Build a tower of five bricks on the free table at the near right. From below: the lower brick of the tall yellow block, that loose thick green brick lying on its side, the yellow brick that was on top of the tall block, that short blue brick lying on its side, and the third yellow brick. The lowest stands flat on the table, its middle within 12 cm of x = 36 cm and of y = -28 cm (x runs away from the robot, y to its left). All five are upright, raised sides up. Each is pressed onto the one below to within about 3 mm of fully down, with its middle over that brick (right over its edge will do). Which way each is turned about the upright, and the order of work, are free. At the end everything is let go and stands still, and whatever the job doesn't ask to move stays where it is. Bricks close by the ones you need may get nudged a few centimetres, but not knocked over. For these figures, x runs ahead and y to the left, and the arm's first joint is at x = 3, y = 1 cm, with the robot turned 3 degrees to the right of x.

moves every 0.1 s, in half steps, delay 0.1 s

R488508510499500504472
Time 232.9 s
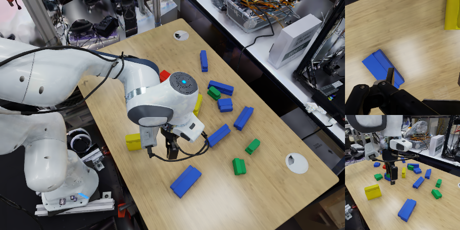C559 R497698339487599500484498599088e397585318

R476516519498500507472
R458528537496500516475
R444538551496502522485
R439540557496504524495
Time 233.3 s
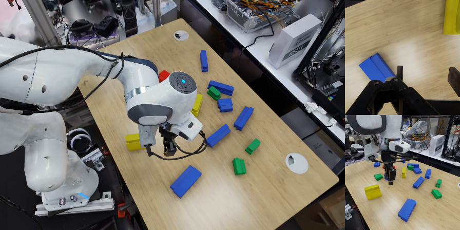C559 R494701341484599499482498598063e398585318

R436542560494504529500
R432542561493504533500
R437538557493504533500
R444532553493504535500
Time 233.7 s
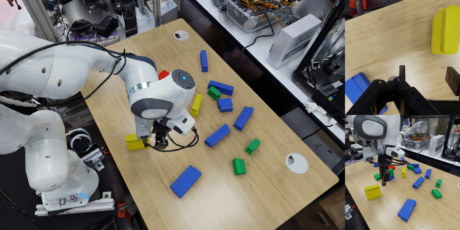C559 R483709350469595496482498598060e404585321

R455526548493504535500
R466520543493504533500
R477512536493504527500
R482510532492504525500
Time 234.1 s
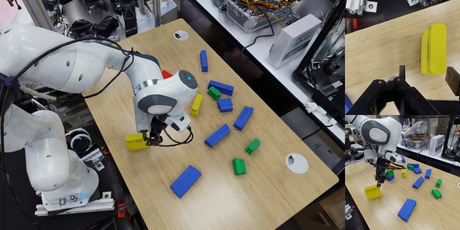C559 R476714355456589493482499598060e412585325

R483506528494504524500
R484502525494506522500
R486502525496506522500
R488500524495504520500
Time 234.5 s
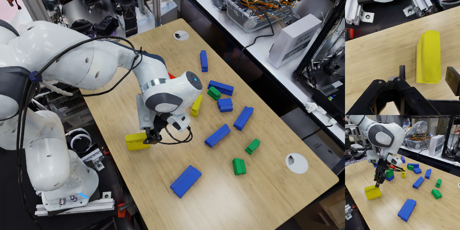C559 R473716357447585491482499598060e419585328

R491498521496504516500
R491498521496504516500
R491496521495504518500
R493494519496504514500
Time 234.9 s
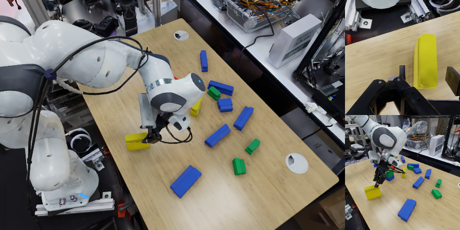C559 R471717359442581490482499598060e424586330

R497494518497504511500
R500492515498504507500
R499490513497504505500
R499488511497504505500
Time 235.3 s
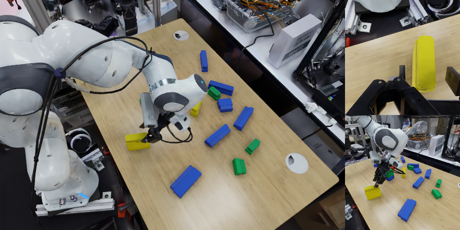C559 R471717360440579490482499598060e426587331

R499488511497504505500
R499490511
R500496506
hold
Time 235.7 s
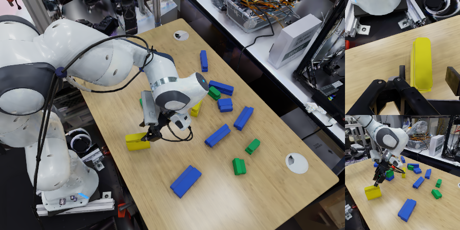C559 R471716361438578490483500599060e427587331

hold
hold
R494508500
R489514499
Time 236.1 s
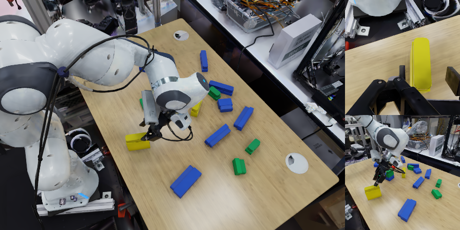C559 R471716361438577490484500599060e427587331

R476530496
R463546494
R454562490
R454566490
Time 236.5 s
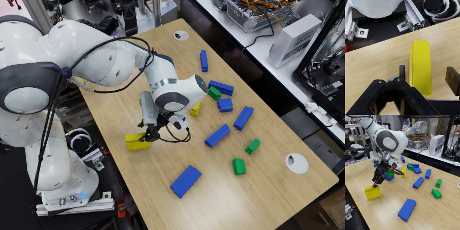C559 R468719361436576489484500599060e428588332

R456560490503500495500
R471542492502500493500
R477536492502500493500
R481530493504498493500
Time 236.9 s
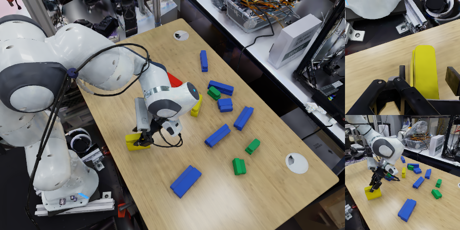C559 R462726360436576489484501599060e429588333

R482530495504498493500
R482530495503498495500
R482528495503498495500
R484526496503498495500
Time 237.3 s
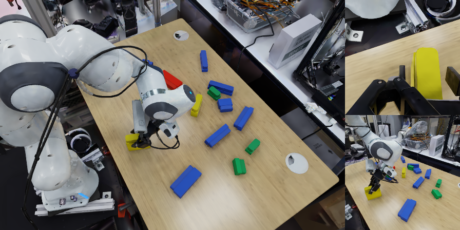C559 R459729359436576489484501599060e429588333

R486526496505498495500
R486526496505498495500
R488522495505498495500
R493516496505498495500
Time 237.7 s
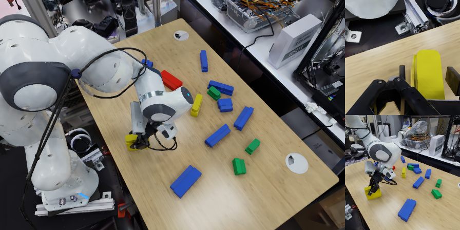C559 R458731359436576489485501599060e430588334

R495512497505498495500
R497510497505498495500
R497510497505498495500
R497510497505496495500
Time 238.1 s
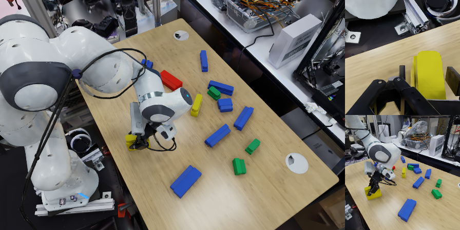C559 R458732359436576490485501599060e430588334

R497508497503496495500
R497504497
hold
R499496498
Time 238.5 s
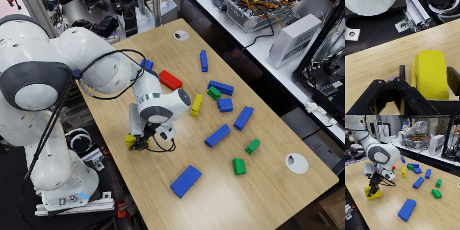C559 R457734359438578490484500599060e430588334

R501494498
R502494499
R501494498
R499496498
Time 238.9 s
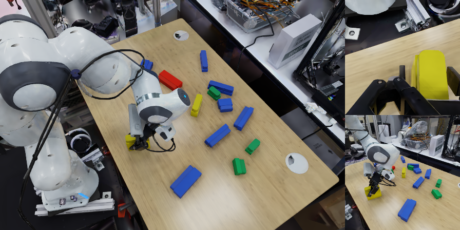C559 R457734359438578490484500599060e429588334

hold
R499500498501500502460
R499500498501500502460
R499500498501500502460
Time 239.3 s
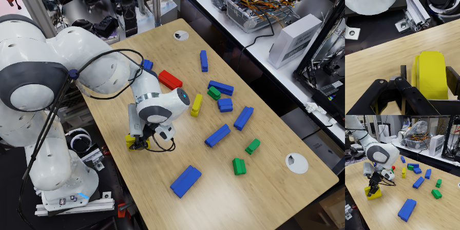C559 R457733359439578490483500599047e429588333

R499500498501500502460
R499500498501500502463
R499500498501500502469
R499500498499500502469
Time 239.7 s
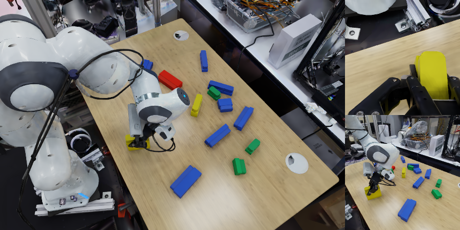C559 R457733359439578490483499599032e428588333

R504488499499502498469
R508478500500502494490
R524472504502502479490
R538468504505502465490
R549470505507502450490
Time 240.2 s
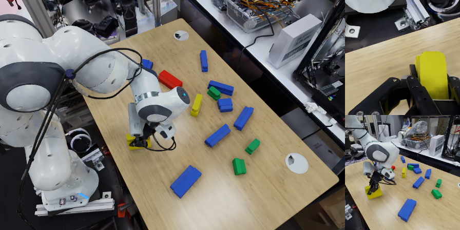C559 R459732360441580491483499599032e426587332

R549476503506502446490
R535482499502502456490
R527484499501502460490
R525488499500502465490
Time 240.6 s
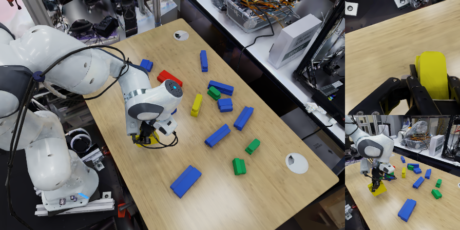C559 R466729361459591496483497599032e415585327

R525492501499502467490
R523492502500502469490
R521494502499502475490
R519492503499502475490
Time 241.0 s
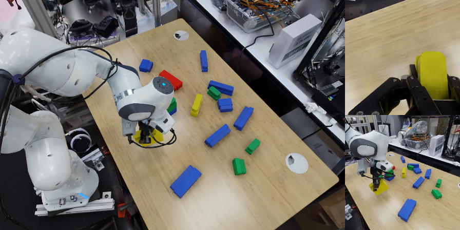C559 R470728361473596497483498598032e407585324

R522492504499502475490
R522492504499502475490
R516494504499502482490
R509494502498502486490
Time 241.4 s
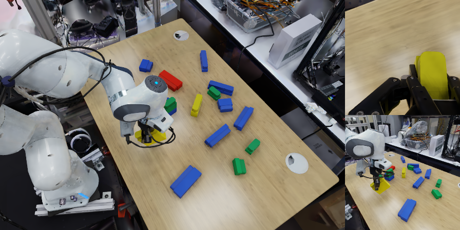C559 R472727361480598498483498598032e404585323

R507496502497502490490
R507496502498502492490
R507498502498502492490
R507498504496502495490
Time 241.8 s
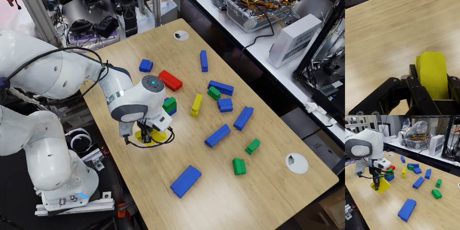C559 R472727361482598499483498598032e402585322

R505498503496502495490
R501498504
hold
hold
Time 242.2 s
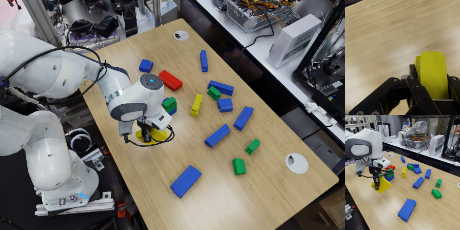C559 R473727361485599497484500599032e402585322

hold
hold
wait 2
R511502501501498496490
R522502504502496491490
